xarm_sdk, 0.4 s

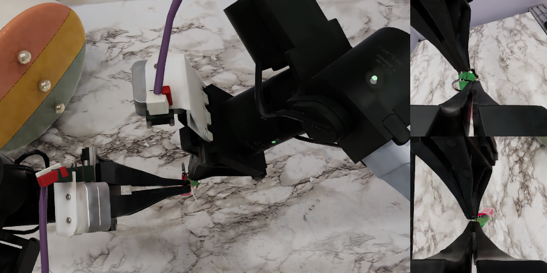R 310 4 263, -6 78 -62, 100 1 -8, 2. L 300 26 236, -3 -100 2, -96 2 -26, 3. Camera 142 0 754, 38 -2 -92, -10 -99 -2
right.set_servo_cartesian([309.8, 4.0, 262.5, -172.5, -51.0, 84.9])
right.set_gripper_position(17)
left.set_servo_cartesian([299.6, 25.7, 235.5, -86.4, -74.8, 175.1])
left.set_gripper_position(30)

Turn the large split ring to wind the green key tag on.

right.set_servo_cartesian([310.3, 0.0, 261.8, -172.1, -50.7, 84.7])
right.set_gripper_position(0)
left.set_servo_cartesian([289.9, 23.1, 228.2, -90.3, -54.6, 180.8])
left.set_gripper_position(0)
